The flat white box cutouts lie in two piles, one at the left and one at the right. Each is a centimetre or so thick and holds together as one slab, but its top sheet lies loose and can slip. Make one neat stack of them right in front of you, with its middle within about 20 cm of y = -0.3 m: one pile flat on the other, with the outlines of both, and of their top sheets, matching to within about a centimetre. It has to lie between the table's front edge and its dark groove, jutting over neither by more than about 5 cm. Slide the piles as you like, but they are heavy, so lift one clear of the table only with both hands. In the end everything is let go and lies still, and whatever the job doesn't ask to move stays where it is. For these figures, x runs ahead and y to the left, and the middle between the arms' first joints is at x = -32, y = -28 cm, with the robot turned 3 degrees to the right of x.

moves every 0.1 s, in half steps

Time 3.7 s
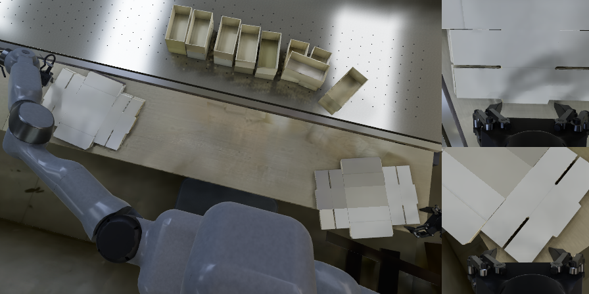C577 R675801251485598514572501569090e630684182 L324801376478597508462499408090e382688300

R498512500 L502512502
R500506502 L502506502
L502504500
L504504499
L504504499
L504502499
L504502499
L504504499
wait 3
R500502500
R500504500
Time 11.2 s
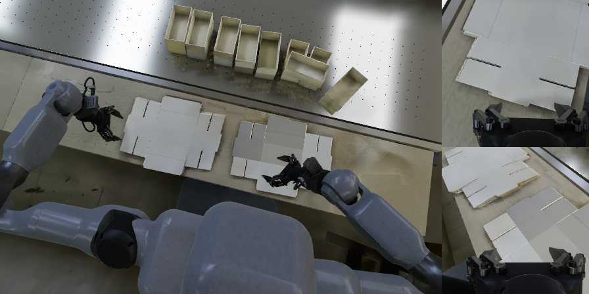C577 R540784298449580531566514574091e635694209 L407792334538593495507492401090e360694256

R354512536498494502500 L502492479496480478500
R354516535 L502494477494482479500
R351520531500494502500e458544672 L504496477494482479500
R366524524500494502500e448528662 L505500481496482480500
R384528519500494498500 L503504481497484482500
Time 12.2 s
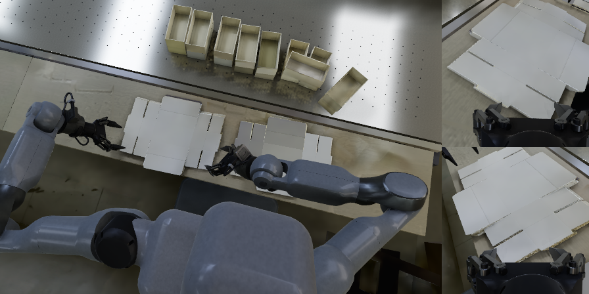C577 R492792307447579529564516575091e618708263 L409792326561579501526481405090e360701243

R503508504e496490511
R507508503e499490506
R507506505
R505506503
R507506505
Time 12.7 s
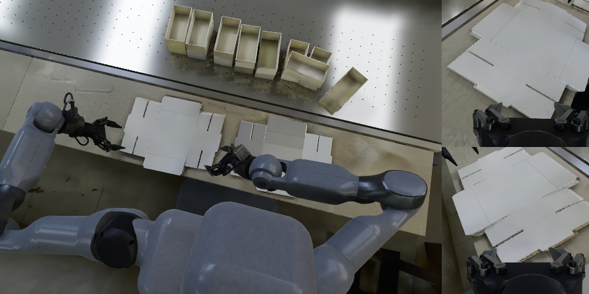C577 R491792308447580529564516575091e618708264 L409792326561579501526481405090e360701243

R505504503
R502502502
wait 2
R502510500 L500508500
R502516498 L500514498
R501526496e493484516 L500522498
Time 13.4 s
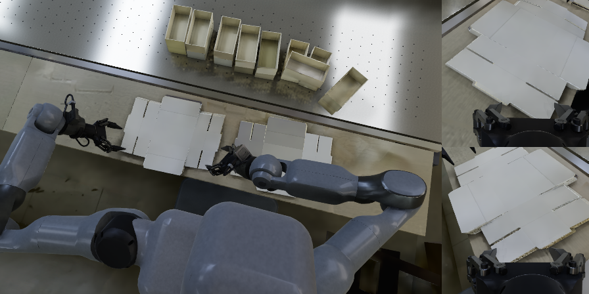C577 R492795308447580529564515575091e617708265 L409794326562579501526481405090e359701244

R499530494e489480520 L502526500
R504528497 L500524498
R500522500 L500518500
R498516500 L501510504
R497512496e492488514 L501506504
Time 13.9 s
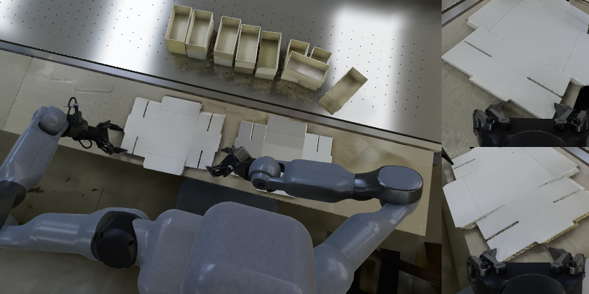C577 R492800308447580529565515575091e616706267 L409799325562579501526481405090e359700246

R497506496e492484514 L498502502
hold
hold
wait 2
R500498498 L500498500
R498494500 L502494500
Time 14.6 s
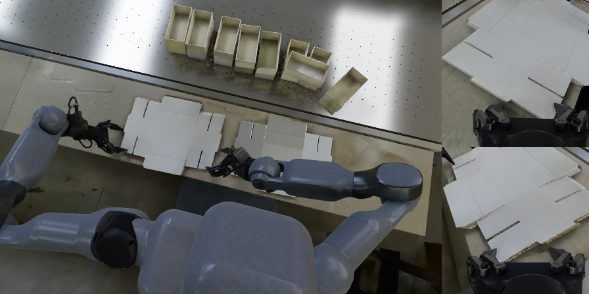C577 R492800308447580529564515575091e615704269 L409799326561579501526481405090e359700246

R490496500 L508496499
R482496503 L516496497
R478496504e480490526 L518498497
R478498504e478488526 L518498497
R478494504504496499500 L522496496
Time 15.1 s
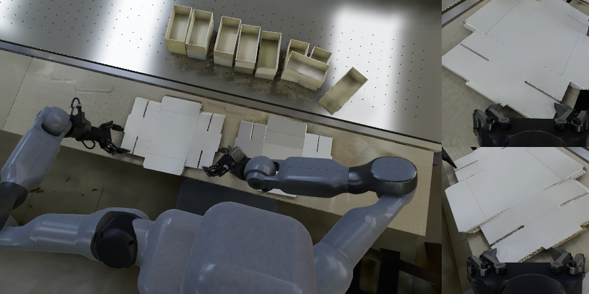C577 R489800308447580529564515575091e612703273 L412799325561579501527481406090e359700245

R474488501503496504500 L525494493499502496500
R471484499503496506500 L527490493501504494500
R467478500503496508500 L529488491501506492500
R465476498501496508500 L531488490501506492500
R463476499502496510500 L533486490499506492500
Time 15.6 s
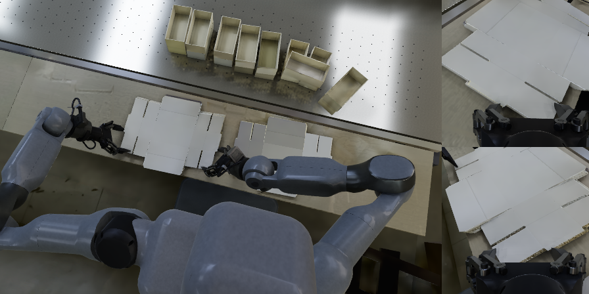C577 R488800308448580529564515576093e611703274 L412799325561579502527481406090e359700245

R464474500504496509500 L533484490499506492500
R465472500504496509500 L533482490499506492500
R465462498504496509500 L533474490501506492500
R465454498504496509500 L533464490501506492500
R465440498504496509500e496476509 L533454492501508492500
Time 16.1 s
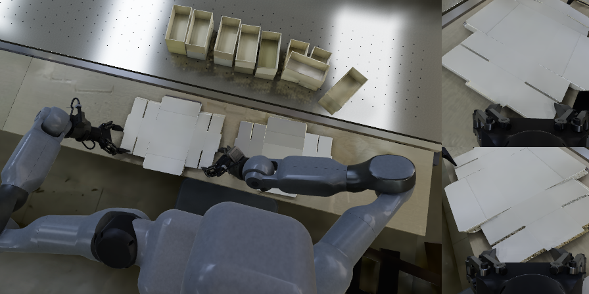C577 R488799307448581528564515575093e611702274 L412797324561579501527481406090e360701243

R464430502504496509500e497470509 L533448494501508492500
R464434504506496509500 L533452494501506492500
R464440502506496509500 L533460492501506492500
R464448502506496511500 L531472490501508492500
R464456504506496511500 L531480490501508494500
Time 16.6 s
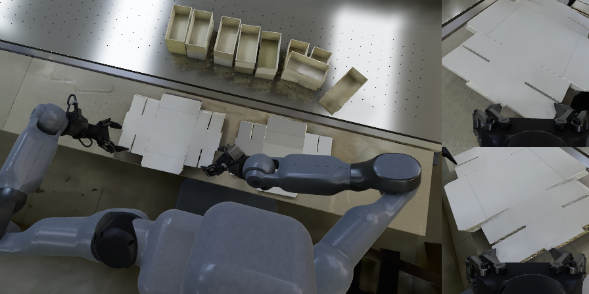C577 R488794307448581528564515575093e611698275 L412792325561579502528481406090e360702241

R464460502506496511500 L531482490501508494500
R464462502506496511500 L531482490501508492500
R464462502506496511500 L531482490501506492500
R462462503506496509500 L531482490501506492500
R462462501504496509500 L531482490501508492500e499492504
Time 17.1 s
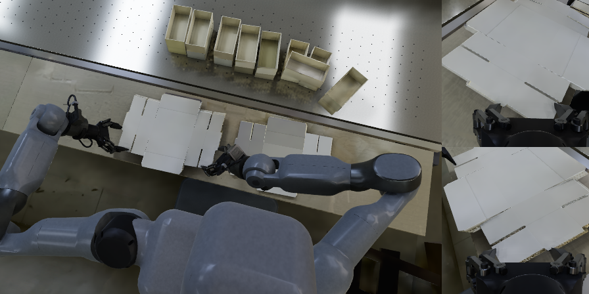C577 R488794307448581528564515575093e611698274 L412792324561579502527481406090e360702241

R462462501504496511500 L531482492501508494500e499490506
R464462502506496511500 L531482494501506494500
R464462504506496511500 L531482494501506492500
R464462502506496511500 L531482494501506492500
R464462502506496511500 L531482494501506492500
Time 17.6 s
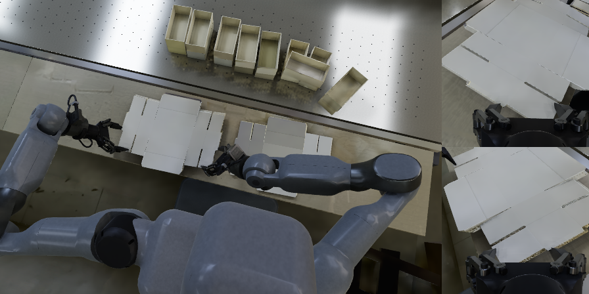C577 R488794308448581528564515576093e611698274 L412792325561579502527481406090e359701241

R462462501504496511500 L531482492501506492500
R462462501504496511500 L531482492501508492500
R464462500504496511500 L531482492501508492500
R464462500504496509500 L531482492501506492500
R464464502506496509500 L531482492501506492500
R462464503506496509500 L531482492501506492500
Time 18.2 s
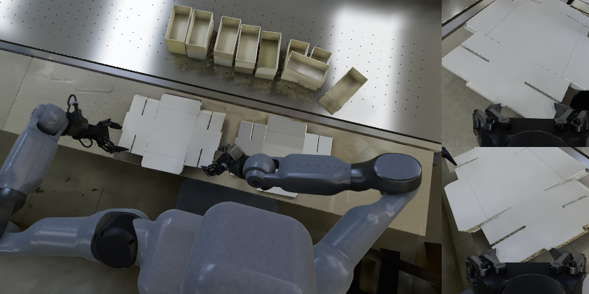C577 R488794308448581528564515575093e612698274 L412792325561579502527481406090e359701241

R464464502506496511500 L531482492501506492500
R464464500506496511500 L531482492501506492500
R464464500504496511500 L531482492501506492500
R463464499504496511500 L531482492501506492500
R464464500504496509500 L531482492501508492500
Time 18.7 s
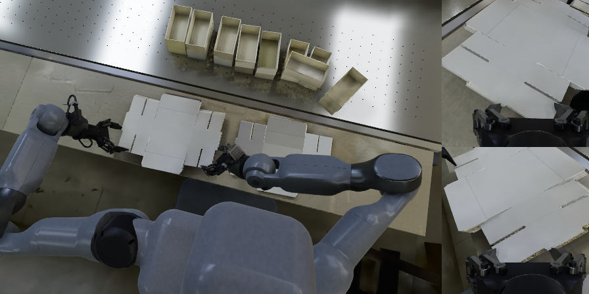C577 R488794308448581528564515575093e612698274 L412792325561579502527481406090e360702241

R471464499504496509500 L539480491501508492500
R479464498506496509500 L547480488499508492500
R497464494506496511500 L566480482499508492500
R510468488504496511500 L582480479501508492500
R532468486504496509500e542470452 L603480471500508490500
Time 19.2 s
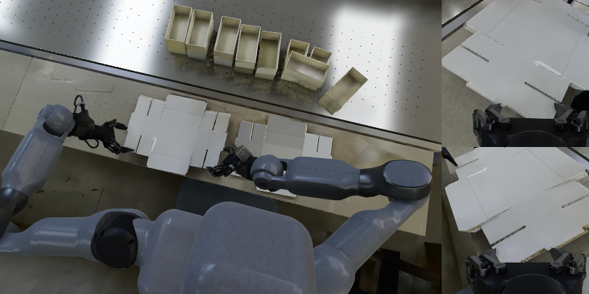C577 R495794306448580528563515576093e617695267 L419792324560580502528481406090e359701242

R544466484504496509500e550464438 L616480467498508490500
R560466483504498509500 L631478462498508490500
R570466483506498509500 L641476460500510490500
R574468481506496509500 L644474456500510488500
R571468479504496509500 L644474454498510488500
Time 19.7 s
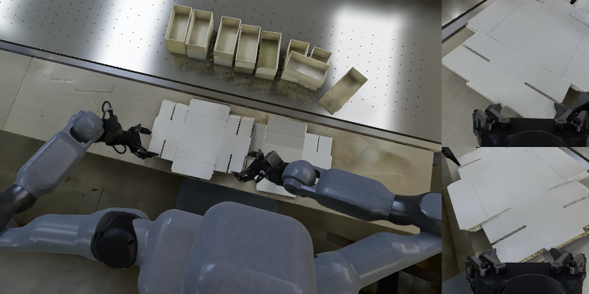C577 R519794302447580527562515577093e630688245 L443792319561580503529481406090e360698247

R569466479504498509500 L644472454498510490500
R568466482504498509500 L642470454498510490500
R566466482504496511500 L642470452498510488500
R567466486506496511500 L641472448498510488500
R565466488506498511500 L641470448500510488500
